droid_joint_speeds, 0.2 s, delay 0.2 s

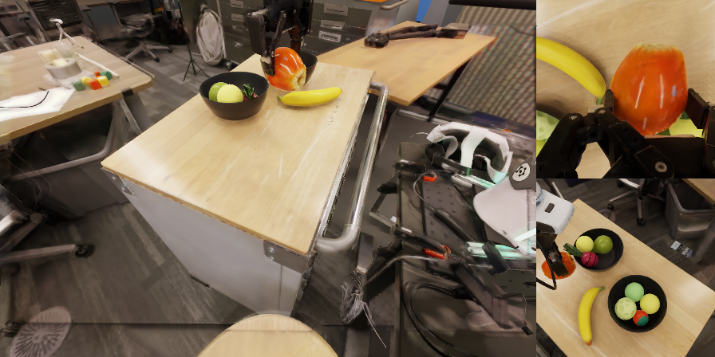R joints 14 1 -12 -121 -4 121 24, 537 11 133, -3 -7 -100, 35 94 -8, 72. Camera 370 446 305, 29 -61 -74, -91 -41 -2

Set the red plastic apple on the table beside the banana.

[-0.01, 0.10, -0.01, -0.16, 0.10, 0.28, 0.11, 0.63]
